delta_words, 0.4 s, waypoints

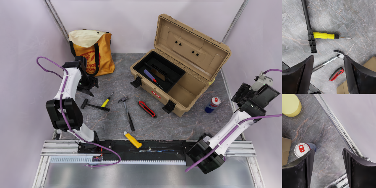R 490 705 358, 43 59 69, 85 1 -53, 56. L -310 803 475, -12 99 13, 34 -8 94, 56. Camera 954, -2 87 49, 100 3 0

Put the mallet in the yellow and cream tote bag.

R right 0 open 1 L left 47 down 45 near 15 tipnear 5 ccw 2 open 1
